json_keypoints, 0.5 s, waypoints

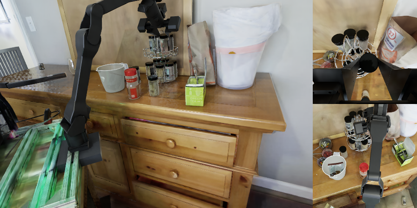R 447 244 244, 48 52 -70, 73 -69 -2, 42. Camera 134 -593 347, 25 85 -46, 94 -32 -9
{"arm": {"points": [388.7, 181.4, 327.9, 424.3, 265.5, 244.2, 468.9, 223.2, 243.3]}}

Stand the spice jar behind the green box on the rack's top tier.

{"arm": {"points": [392.8, 184.5, 322.9, 428.8, 264.9, 236.7, 469.3, 226.4, 235.9]}}
